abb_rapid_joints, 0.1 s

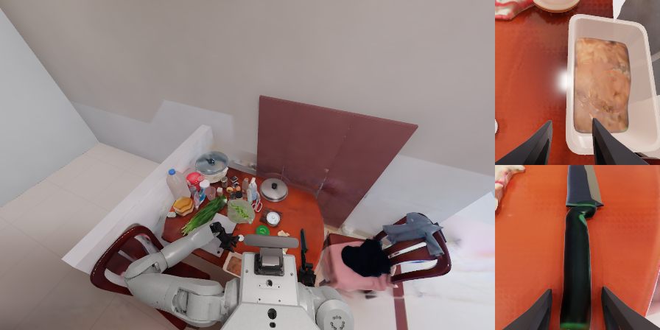R joints 51 -7 -5 123 -11 -18 -4, 283 -289 18, 81 -6 -58, -8 -100 -1, 44. L joints 23 65 -53 -114 13 16 69, 343 180 122, -32 -55 -77, -94 31 17, 36. Camera -97 57 1383, 69 4 -72, 6 -100 -1
T_ROB_R: MoveAbsJ [50.8,-6.8,-5.2,122.9,-11.5,-18.0,-3.9], vmax, fine, tool0;
T_ROB_R: g_MoveTo 43.9;
T_ROB_L: MoveAbsJ [23.4,65.4,-53.5,-114.0,13.4,15.8,69.3], vmax, fine, tool0;
T_ROB_L: g_MoveTo 36.0;

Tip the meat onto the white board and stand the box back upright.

T_ROB_R: MoveAbsJ [50.8,-6.8,-5.3,123.1,-11.4,-18.5,-3.9], vmax, fine, tool0;
T_ROB_R: g_MoveTo 45.3;
T_ROB_L: MoveAbsJ [23.4,65.4,-53.5,-114.0,13.5,15.8,69.2], vmax, fine, tool0;
